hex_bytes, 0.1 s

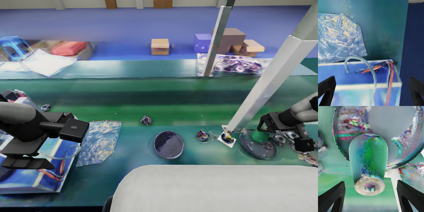R 448 439 289, -4 97 24, -99 -1 -12, 61. L -266 312 144, 1 100 -1, -2 -1 -100, 89. Base. Camera 528, -1 72 69, 100 1 0

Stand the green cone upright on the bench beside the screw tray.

806801812800800800509800800800800800800029800800800
